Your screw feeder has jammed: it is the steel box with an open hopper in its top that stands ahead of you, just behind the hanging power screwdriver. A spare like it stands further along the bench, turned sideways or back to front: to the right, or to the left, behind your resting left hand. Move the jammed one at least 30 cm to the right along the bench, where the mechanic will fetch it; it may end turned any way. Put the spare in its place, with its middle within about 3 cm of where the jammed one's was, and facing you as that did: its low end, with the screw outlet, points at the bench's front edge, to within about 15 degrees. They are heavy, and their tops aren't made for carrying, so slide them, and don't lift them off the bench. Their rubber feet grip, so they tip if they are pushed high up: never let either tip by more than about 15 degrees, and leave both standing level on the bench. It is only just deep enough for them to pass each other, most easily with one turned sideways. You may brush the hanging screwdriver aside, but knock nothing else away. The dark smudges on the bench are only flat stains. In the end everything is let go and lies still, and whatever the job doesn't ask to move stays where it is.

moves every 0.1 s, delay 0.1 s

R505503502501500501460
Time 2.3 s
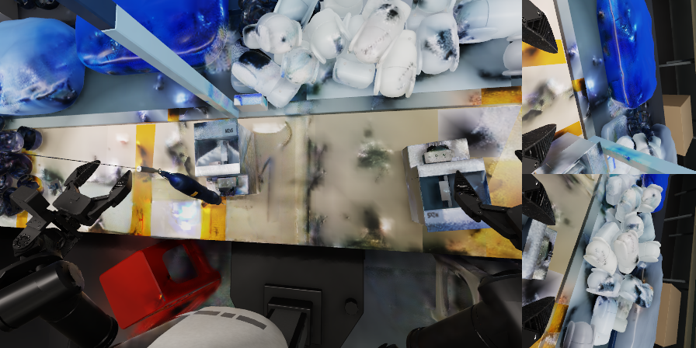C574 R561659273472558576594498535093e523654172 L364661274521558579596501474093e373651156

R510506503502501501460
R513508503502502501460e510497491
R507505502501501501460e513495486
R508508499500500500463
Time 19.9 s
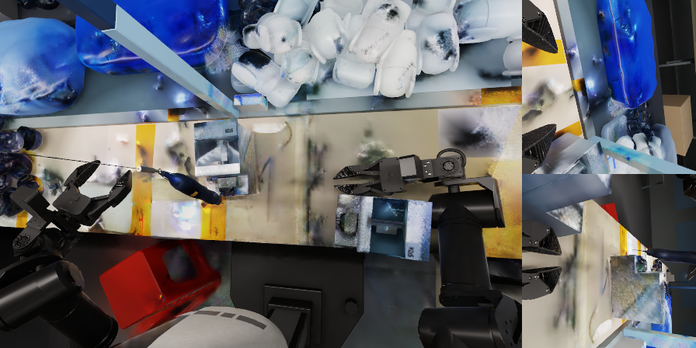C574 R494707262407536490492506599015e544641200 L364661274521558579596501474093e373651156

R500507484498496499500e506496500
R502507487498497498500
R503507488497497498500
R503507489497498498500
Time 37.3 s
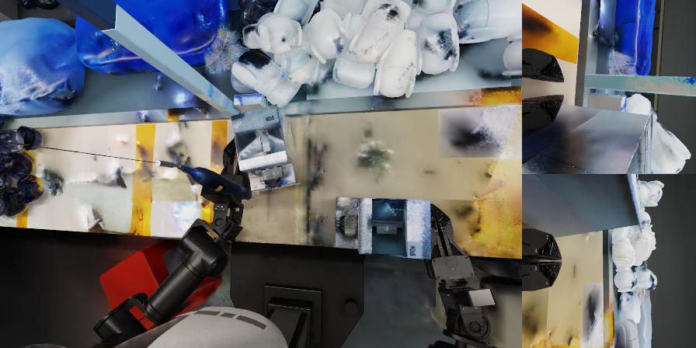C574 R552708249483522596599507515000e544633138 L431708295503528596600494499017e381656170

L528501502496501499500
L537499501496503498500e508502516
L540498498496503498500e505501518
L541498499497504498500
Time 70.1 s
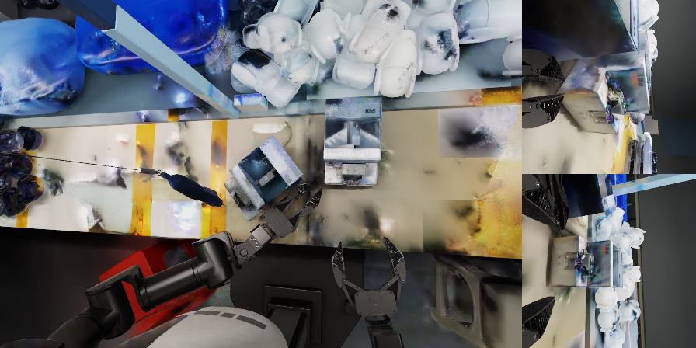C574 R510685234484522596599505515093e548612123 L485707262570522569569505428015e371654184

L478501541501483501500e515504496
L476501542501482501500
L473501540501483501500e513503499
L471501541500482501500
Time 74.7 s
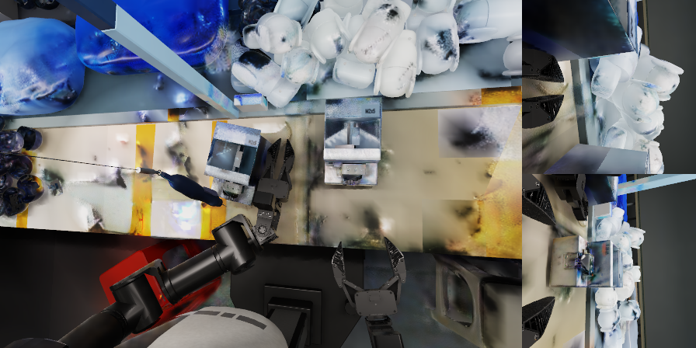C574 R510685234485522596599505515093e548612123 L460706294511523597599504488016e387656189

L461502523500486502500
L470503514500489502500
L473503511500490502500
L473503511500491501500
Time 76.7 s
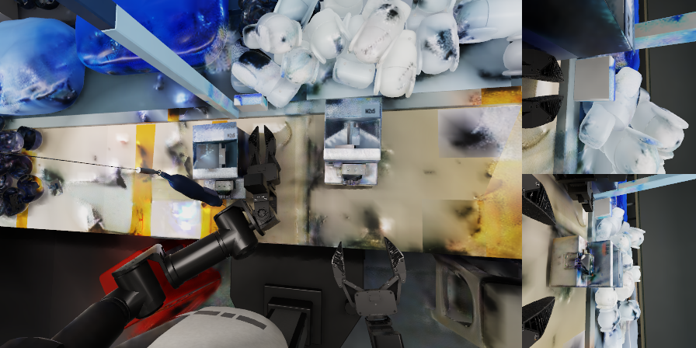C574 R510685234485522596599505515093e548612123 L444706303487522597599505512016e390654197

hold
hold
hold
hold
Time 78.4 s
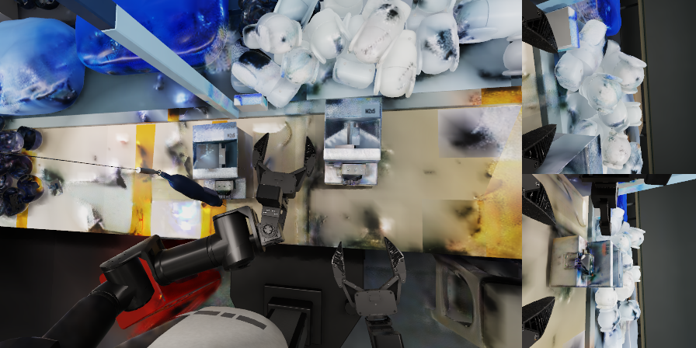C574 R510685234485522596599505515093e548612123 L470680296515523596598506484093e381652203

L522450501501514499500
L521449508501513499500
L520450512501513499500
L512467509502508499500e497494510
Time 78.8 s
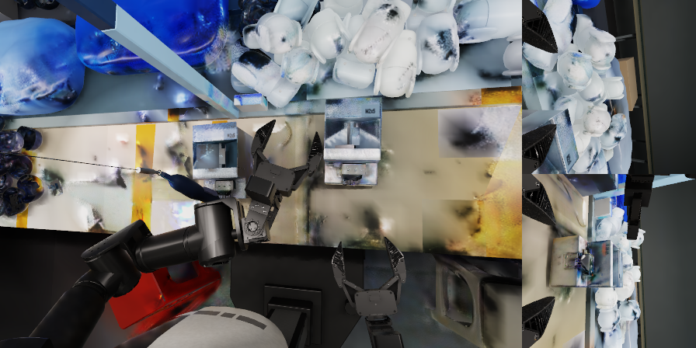C574 R510685234485522596599505515093e548612123 L478662298533524591593505465093e376648210

L503486503e501501499
L502501496
L504499497
L504499498
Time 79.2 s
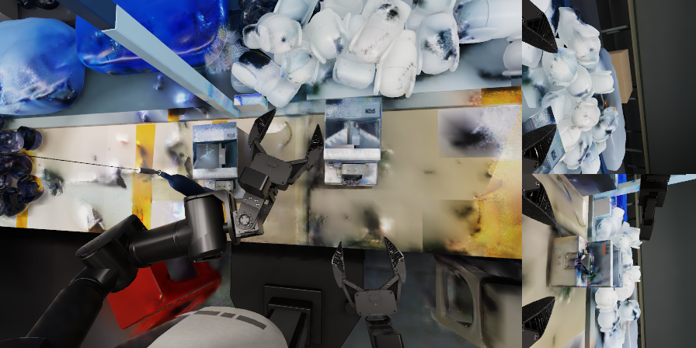C574 R510685234485522596599505515093e548612123 L478659300535522591593506463093e375647212

L503499497
L502500498
hold
hold
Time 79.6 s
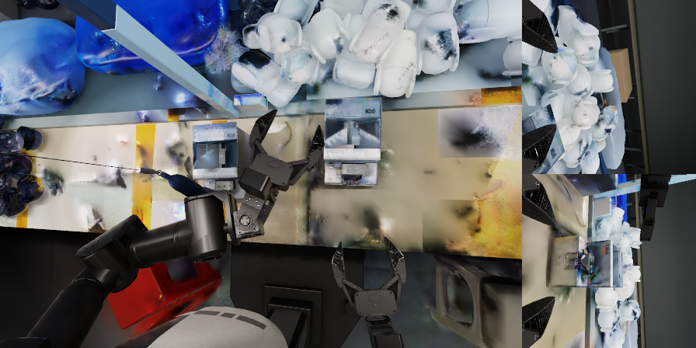C574 R510685234485522596599505515093e548612123 L479658299535522591593505463093e376647212

hold
hold
hold
hold
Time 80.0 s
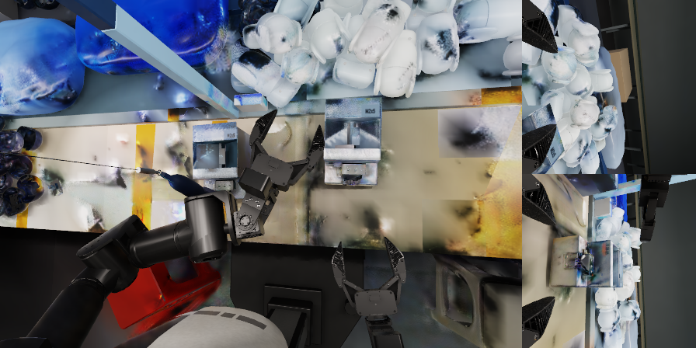C574 R510685234485522596599505515093e548612123 L479658299535522591593505463093e376647212

hold
hold
hold
hold
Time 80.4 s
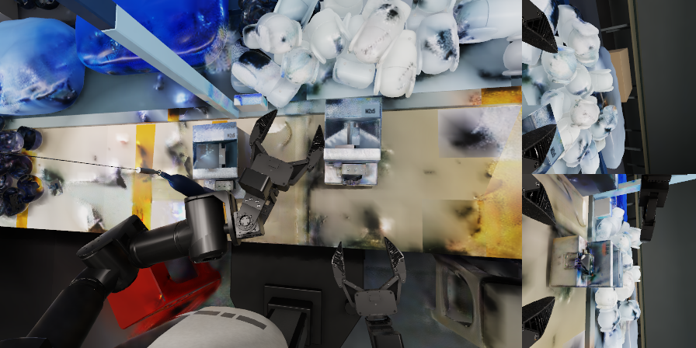C574 R510685234485522596599505515093e548612123 L479658299535522591593505463093e376647212

hold
hold
hold
hold
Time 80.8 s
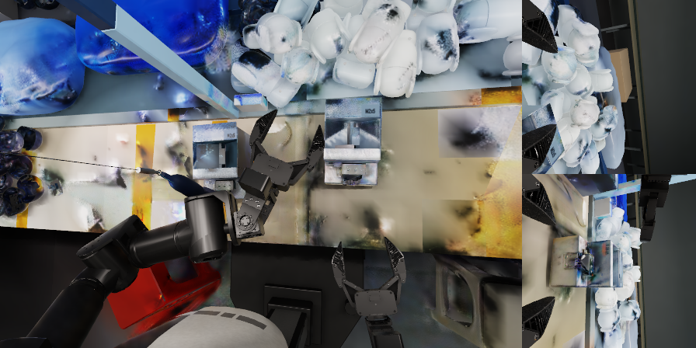C574 R510685234485522596599505515093e548612123 L479658299535522591593505463093e376647212

done
